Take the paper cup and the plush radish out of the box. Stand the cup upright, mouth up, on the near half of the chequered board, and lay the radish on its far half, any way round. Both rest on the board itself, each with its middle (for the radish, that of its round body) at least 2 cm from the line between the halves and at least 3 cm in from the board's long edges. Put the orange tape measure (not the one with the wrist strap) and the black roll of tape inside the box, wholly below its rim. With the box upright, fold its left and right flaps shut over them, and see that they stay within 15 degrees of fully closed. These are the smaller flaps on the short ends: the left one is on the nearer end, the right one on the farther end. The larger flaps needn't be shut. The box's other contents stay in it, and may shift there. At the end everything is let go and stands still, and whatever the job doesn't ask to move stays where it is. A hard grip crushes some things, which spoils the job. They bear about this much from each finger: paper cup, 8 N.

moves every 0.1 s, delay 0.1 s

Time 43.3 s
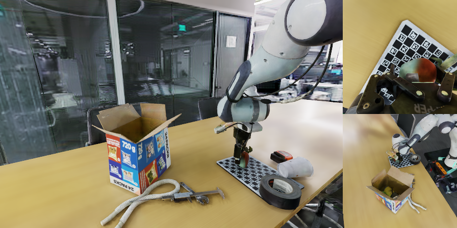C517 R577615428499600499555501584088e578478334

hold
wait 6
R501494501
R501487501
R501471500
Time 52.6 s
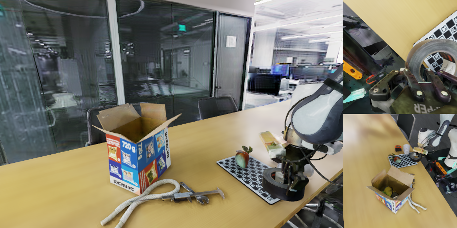C517 R592598367494600498527504596028e619455286

R483388509506502506490
R474398509505501504490
R456416515504500503490
R440430520502500502490e491496503
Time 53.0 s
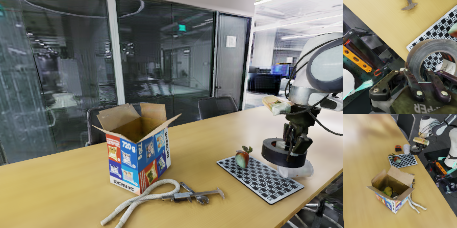C517 R588570370491600503528500596028e631458267

R423442525e476487526
R414449529
R410453533
R409455536
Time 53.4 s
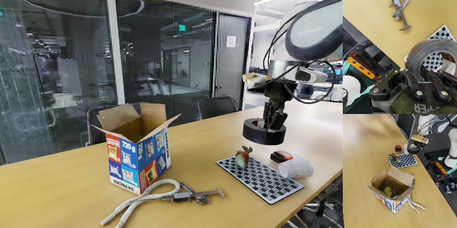C517 R567555377490599505528498596028e626457271

R409455537
R408455537
R407455536498499501490
R406456536
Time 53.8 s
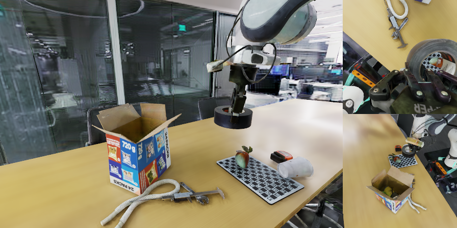C517 R543545386491599505528498596028e613454284

R404460536
R402463536499499503490
R400469536500499504490
R399474536500499504490
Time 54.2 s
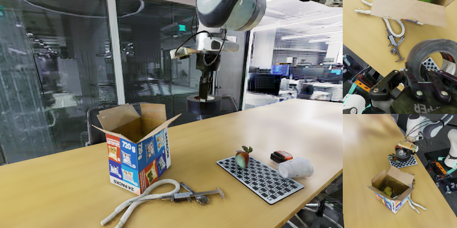C517 R519536396491599506527497596028e596455296

R398480535500499504490
R397484535500498505490
R398488535500498505490
R399491534500498505490
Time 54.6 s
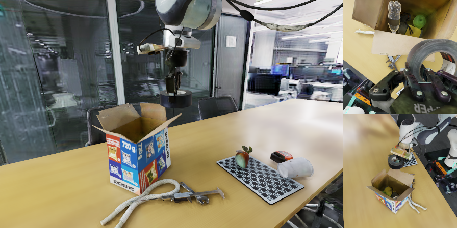C517 R494534406489599508527495596028e578462308

R409501530500499504490
R417511527499499504490
R435525520497499502490
R449534515495498501490
